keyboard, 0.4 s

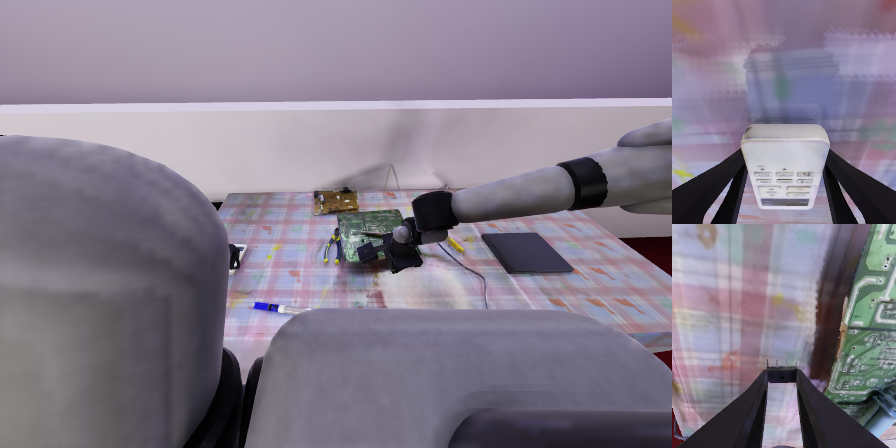R 161 462 279, 1 100 1, -18 -1 98, 23. L -349 531 327, 1 99 16, -100 0 7, 58. Base. Camera 547, 0 72 70, 100 0 0

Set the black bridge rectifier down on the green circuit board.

R> a22 f1 w82 i1 x15 L> x16
